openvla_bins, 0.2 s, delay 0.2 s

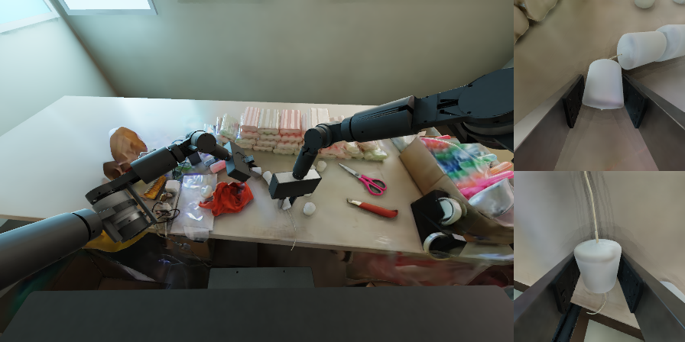R 109 124 642, -13 69 71, 96 -10 28, 36. L -7 1 747, 64 34 69, 23 76 -60, 38. Base. Head 0 52. Camera 613, -2 -61 -79

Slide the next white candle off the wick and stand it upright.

130 135 122 128 129 130 95 128 128 128 128 128 128 104 128 128 128 128 128
